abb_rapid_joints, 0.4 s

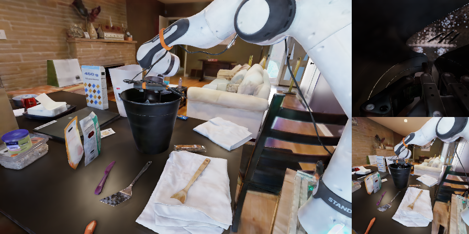R joints -7 44 0 -80 25 103 43, 649 25 140, -26 45 -85, 87 50 0, 11. Camera 166 502 487, 53 -75 -40, -80 -59 4
MoveAbsJ [-7.0,43.7,-0.1,-79.9,25.0,102.5,43.3], vmax, fine, tool0;
g_MoveTo 11.1;

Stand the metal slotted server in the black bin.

MoveAbsJ [-6.9,43.8,0.0,-79.7,24.9,102.5,43.7], vmax, fine, tool0;
g_MoveTo 2.9;
